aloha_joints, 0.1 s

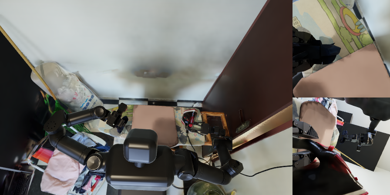R joints 18 -64 3 -82 -62 -48 86, 314 -340 112, 16 99 -5, 94 -14 32, 28. L joints 72 114 73 -134 153 46 66, 320 168 87, 21 -11 -97, -46 -89 0, 23. Camera -135 -25 1252, 52 1 -86, 4 -100 1
[1.256, 1.989, 1.281, -2.338, 2.677, 0.800, 1.153, 0.24, 0.320, -1.119, 0.055, -1.424, -1.089, -0.840, 1.498, 0.30]

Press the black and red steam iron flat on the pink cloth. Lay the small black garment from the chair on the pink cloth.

[1.287, 2.222, 1.298, -2.266, 2.683, 0.727, 1.139, 0.00, 0.335, -1.137, 0.049, -1.434, -1.098, -0.840, 1.491, 0.00]
